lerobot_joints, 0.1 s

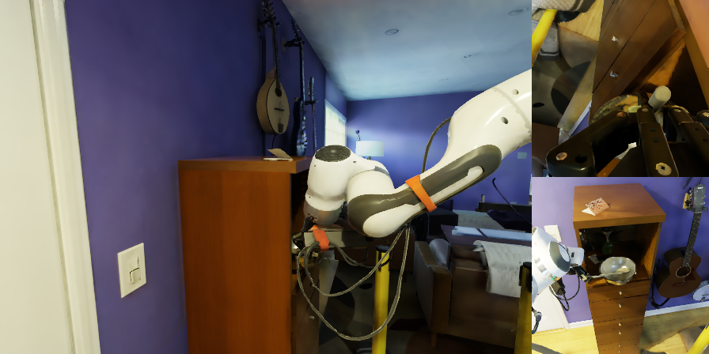R joints -18 -11 37 -129 -28 133 78, 551 112 332, 38 -33 -86, 65 76 0, 10. Camera 142 705 643, 70 -70 -12, -71 -70 -2
{"j1.pos": -18.5, "j2.pos": -11.0, "j3.pos": 37.1, "j4.pos": -129.5, "j5.pos": -27.5, "j6.pos": 133.2, "j7.pos": 77.7, "grip.pos": 12}

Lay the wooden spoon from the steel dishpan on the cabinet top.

{"j1.pos": -18.4, "j2.pos": -11.0, "j3.pos": 37.1, "j4.pos": -129.1, "j5.pos": -27.5, "j6.pos": 132.8, "j7.pos": 77.6, "grip.pos": 0}
